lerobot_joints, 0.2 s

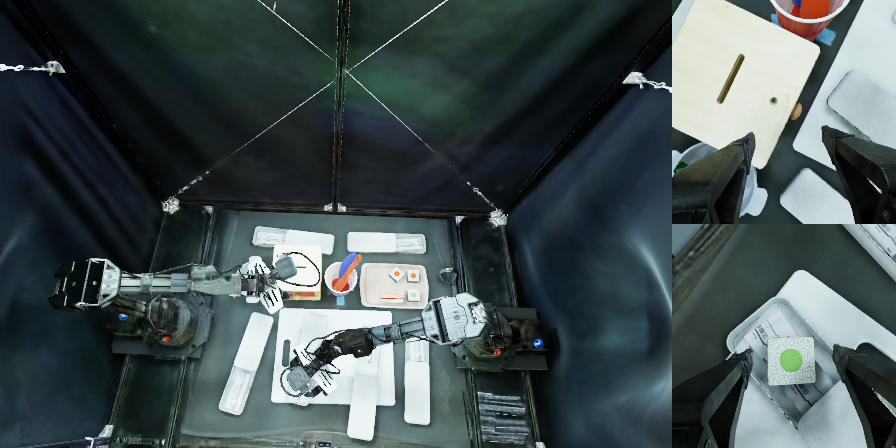R joints 8 28 5 47 27 -69, -155 79 51, -41 50 -76, 76 65 1, 60. L joints 8 -18 36 18 43 -33, 92 133 172, 26 -43 -86, -86 -51 -1, 52. Camera -212 -6 1234, 43 0 -90, 3 -100 2
{"right_j1.pos": 7.6, "right_j2.pos": 28.5, "right_j3.pos": 5.2, "right_j4.pos": 46.9, "right_j5.pos": 26.7, "right_j6.pos": -69.0, "right_grip.pos": 95, "left_j1.pos": 7.8, "left_j2.pos": -18.0, "left_j3.pos": 36.3, "left_j4.pos": 17.7, "left_j5.pos": 43.4, "left_j6.pos": -33.0, "left_grip.pos": 83}

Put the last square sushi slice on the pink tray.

{"right_j1.pos": 7.6, "right_j2.pos": 29.0, "right_j3.pos": 5.8, "right_j4.pos": 47.3, "right_j5.pos": 26.5, "right_j6.pos": -69.8, "right_grip.pos": 96, "left_j1.pos": 7.8, "left_j2.pos": -18.0, "left_j3.pos": 36.3, "left_j4.pos": 17.7, "left_j5.pos": 43.4, "left_j6.pos": -33.0, "left_grip.pos": 83}
